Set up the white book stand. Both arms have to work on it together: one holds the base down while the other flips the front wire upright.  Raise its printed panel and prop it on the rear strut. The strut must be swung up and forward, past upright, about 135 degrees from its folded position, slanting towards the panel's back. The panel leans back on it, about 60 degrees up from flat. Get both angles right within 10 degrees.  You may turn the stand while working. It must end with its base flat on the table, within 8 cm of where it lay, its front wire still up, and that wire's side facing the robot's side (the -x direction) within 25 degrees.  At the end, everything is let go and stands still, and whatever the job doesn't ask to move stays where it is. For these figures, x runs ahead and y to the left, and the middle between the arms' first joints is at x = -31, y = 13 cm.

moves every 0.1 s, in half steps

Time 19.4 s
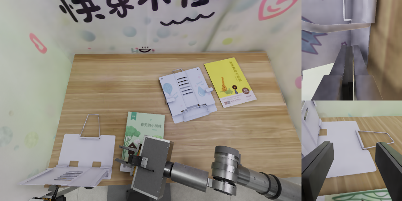C570 R482634257413544523522492597033e626611226 L426658235503531595499595469000e430594092

R449522606488486449500 L500504498
R442522591490488455500e367448598 L502504498
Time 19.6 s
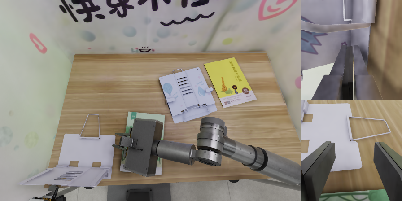C570 R478638268422561517516493599031e614604239 L426658235503531595499595469000e430594092

R440524579492490462500e359470558 L502504498
R433530557489492469500 L500504498
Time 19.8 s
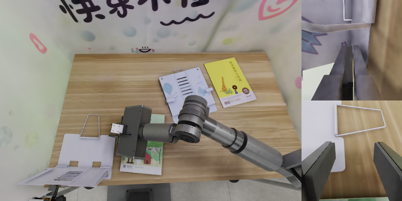C570 R472642275431571511512495599031e600601245 L426658235503531595499595469000e430594092

R435532555491494472500 L500504498
R438532551491494474500e363470514 L502504498
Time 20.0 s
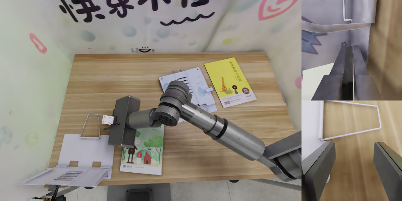C570 R467646282439579508509497600031e587596249 L426658235503531595499595469000e430594092

R440530547491494474500e354472495 L502504498
R449520528493496482500 L502504498
